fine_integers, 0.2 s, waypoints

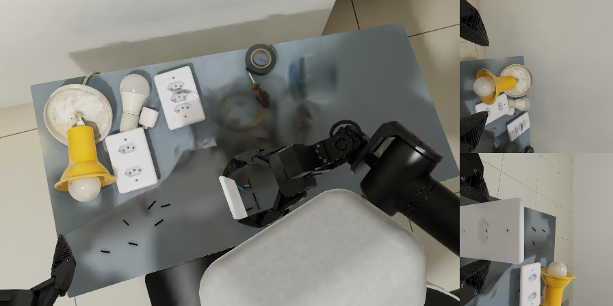R 247 16 79, -6 85 -52, 100 7 -1, 80. L 274 328 255, 80 -24 -55, -27 -96 2, 92. Camera 151 47 1141, 17 -5 -98, -30 -96 0
24716,1612,7948,-15399,-16368,-8513,7955,27404,32829,25492,26219,-3429,14036,9240

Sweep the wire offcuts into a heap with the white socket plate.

24355,8227,8399,-15415,-16339,-8625,5970,27404,32829,25492,26219,-3429,14036,9240
